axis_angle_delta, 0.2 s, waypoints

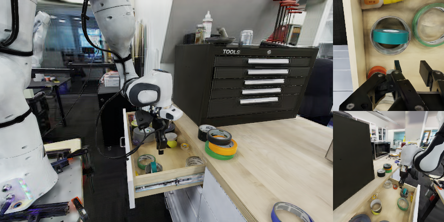R 448 12 -30, 0 2 -100, 22 98 2, 30. Camera 180 -539 388, 44 82 -36, 88 -47 2

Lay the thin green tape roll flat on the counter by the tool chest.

position: -1.4 3.4 -1.8; rotation: -0.99 0.08 -0.11 1.0; gripper: 3.0
